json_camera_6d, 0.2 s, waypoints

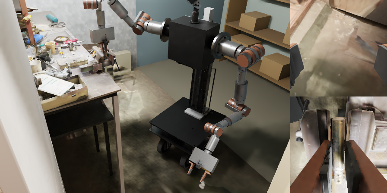R -264 -300 1628, 0 84 54, -85 29 -44, 11. L 285 450 1440, -48 87 -8, -75 -37 54, 72. Base. Head -40 35. Camera 788, 0 -83 -56
{"right": {"position": [-0.264, -0.300, 1.628], "rotation": [0.524, 0.463, -0.715, -0.852, 0.285, -0.439], "gripper": 0.011}, "left": {"position": [0.285, 0.450, 1.440], "rotation": [-0.444, -0.326, -0.834, -0.755, -0.366, 0.545], "gripper": 0.072}, "base": [0.000, 0.000, 0.000], "head": [-0.700, 0.619]}

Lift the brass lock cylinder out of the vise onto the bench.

{"right": {"position": [-0.266, -0.308, 1.624], "rotation": [0.526, 0.474, -0.707, -0.851, 0.288, -0.440], "gripper": 0.000}, "left": {"position": [0.286, 0.450, 1.440], "rotation": [-0.447, -0.323, -0.834, -0.755, -0.364, 0.546], "gripper": 0.072}, "base": [-0.001, 0.000, -0.001], "head": [-0.695, 0.615]}
